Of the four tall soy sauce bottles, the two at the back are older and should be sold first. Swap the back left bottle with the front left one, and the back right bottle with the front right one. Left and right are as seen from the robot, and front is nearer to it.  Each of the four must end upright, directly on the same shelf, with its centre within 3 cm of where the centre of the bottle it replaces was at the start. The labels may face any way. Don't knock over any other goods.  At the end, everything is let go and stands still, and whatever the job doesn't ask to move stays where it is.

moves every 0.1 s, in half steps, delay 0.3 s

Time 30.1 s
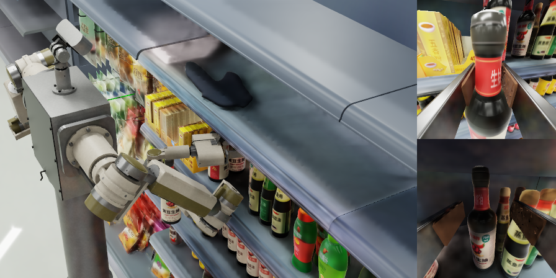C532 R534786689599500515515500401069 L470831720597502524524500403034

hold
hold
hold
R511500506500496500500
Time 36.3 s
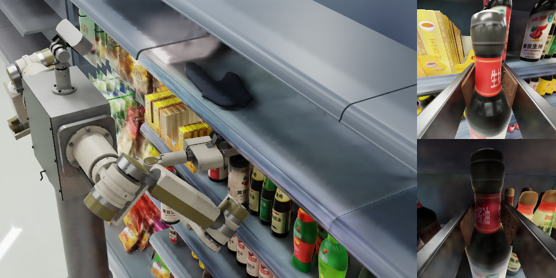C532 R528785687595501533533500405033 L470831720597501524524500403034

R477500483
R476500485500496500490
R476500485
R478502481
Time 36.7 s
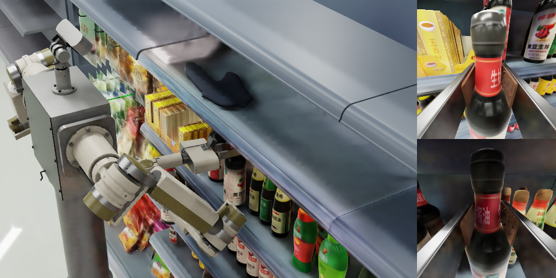C532 R524785685594501534534500406033 L470831720597501524524500403034

R477502483500498500490
R476502482500496500490
R476502480
R478502481499496502490
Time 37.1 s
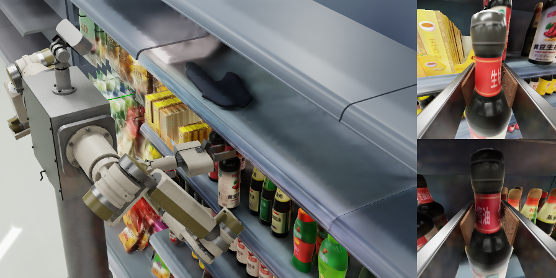C532 R519785681593500536536500407033 L470831720597501524524500403034

R477502483
R478502481500496500490
R477502483
R478502481500496500490
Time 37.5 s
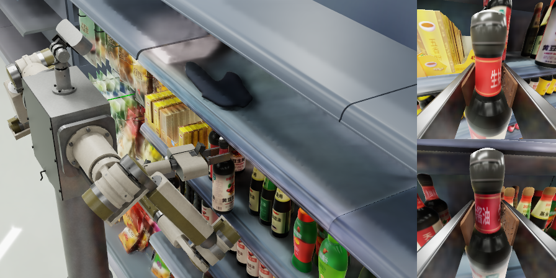C532 R514785677592501539539500408033 L470831720597501524524500403034

R478502481
R488500489
R486500488500498500490
R482500483500496500490
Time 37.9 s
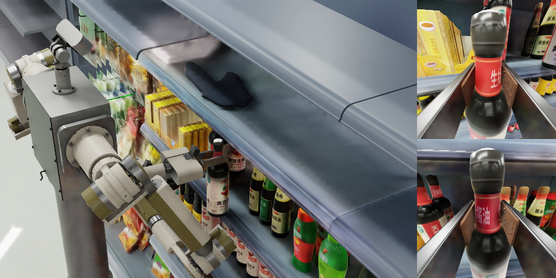C532 R510785674591501541541500409033 L470831720597501524524500403034

R479502480500496500490
R479502480500496500490
R486500488
R490504493500498500490
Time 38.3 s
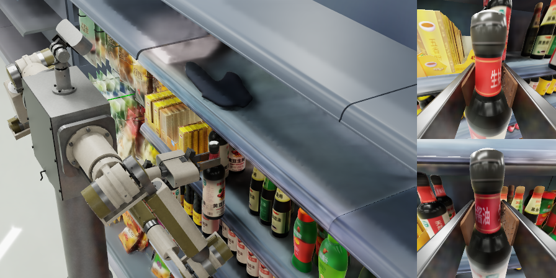C532 R506785671590501543543500410033 L470831720597501524524500403034

R492506493500496500490
R491516488500496500490 L502496496
R490520485500494500490 L504492493
R493518487 L503492495
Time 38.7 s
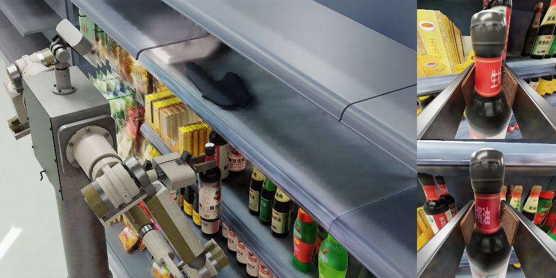C532 R504786669589501545545499411033 L470831720597501524524500403034

R498514492 L505486491
R497510496500498500490 L507480488
R497510496502496501490 L508476486
R498510495 L509476484
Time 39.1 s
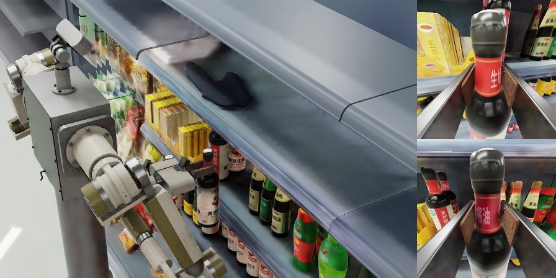C532 R502790666588501548548499412033 L471830719597502524524500403034

R498510495500498500490 L508478486
R499506497 L506478485
R499506497 L506478485
R499506497500498500490 L508476486
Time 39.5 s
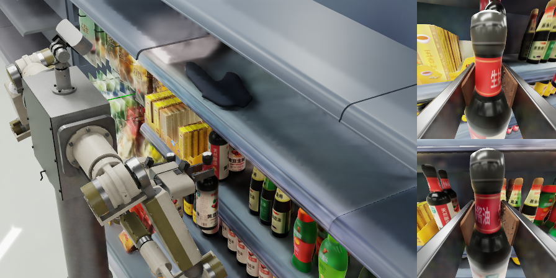C532 R502792666587501550550500413033 L472825716597501524524499403034

R499506497 L508476486
R499506497500498500490 L509476484
R499506497 L507476483
R499504497 L504484488
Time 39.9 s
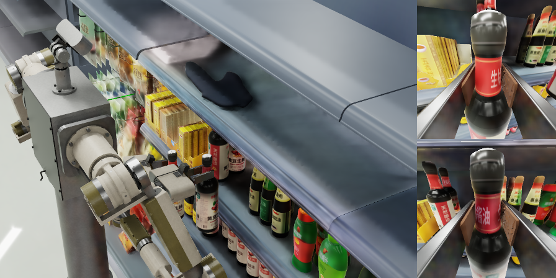C532 R502794665586502551551499414033 L474820713597502524524500403034

R499504497501498498490 L506484489
R501506498 L507480488
R501508498500498500490 L508474486
R498506499 L509474484
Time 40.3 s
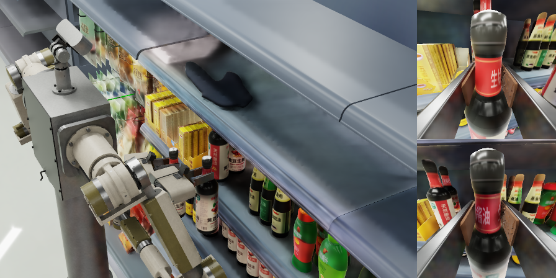C532 R501795665585501552552500415033 L475816711597502524524500403034

R499506497500498500490 L509476484
R499506497 L507476483
R501504498 L504482488
R501504498500498500490 L506482489
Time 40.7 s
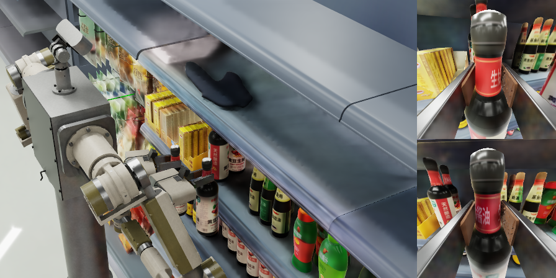C532 R502796664585501553553499415033 L477811708597502524524499403034

R501506498 L508480486
R501506498500498500490 L509476484
R499506497 L509474484
R499506497500498500490 L509474484
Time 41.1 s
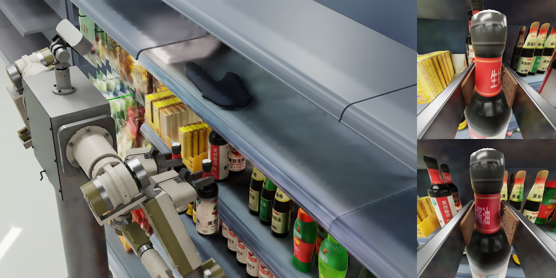C532 R502798664584501554554500416033 L478807705597502524524501403034

R501506498 L509476484
R501504498500498500490 L505482487
R500504500 L507482488
R501506498501498498490 L509480487
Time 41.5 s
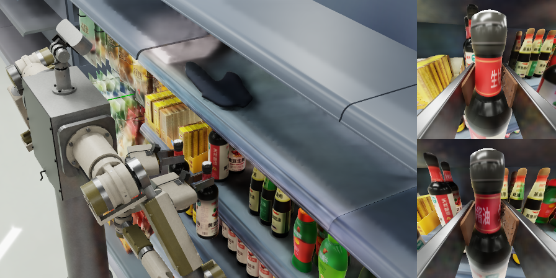C532 R502799664583502555555500417033 L480802702597502524524500403034

R499506497 L510476485
R499506497500498500490 L509476484
R501506498 L509474484
R501506498500498500490 L510474485
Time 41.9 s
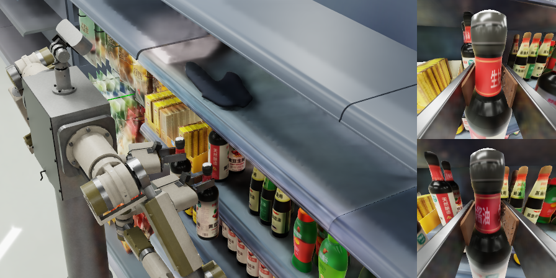C532 R502800663583501556556500417033 L481798699597502524524499403034

R500504500 L507484490
R501506498500498500490 L507486490
R501508498 L511482488500498500490
R500510496500496500490 L515476485
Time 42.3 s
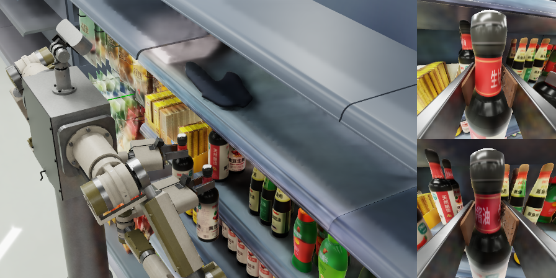C532 R502802663582501557557499418033 L483794697597502524524499403034

R499510497 L515476485
R502510496 L514478487
R502514496500496500490 L517482489
R502520496500494500490 L523484492
